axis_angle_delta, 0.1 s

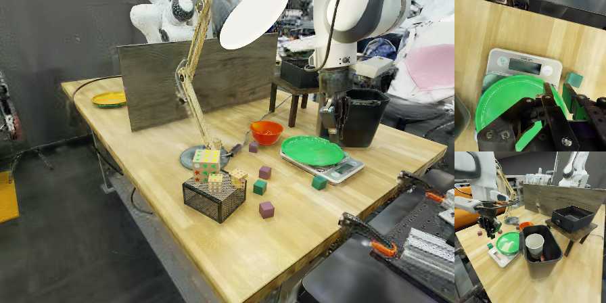R 344 -6 124, -23 -2 -97, -20 98 2, 21. Camera 35 587 423, 68 -54 -49, -61 -79 1

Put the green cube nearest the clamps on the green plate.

position: -2.4 0.2 0.7; rotation: -0.07 0.00 1.00 14.7; gripper: 4.8
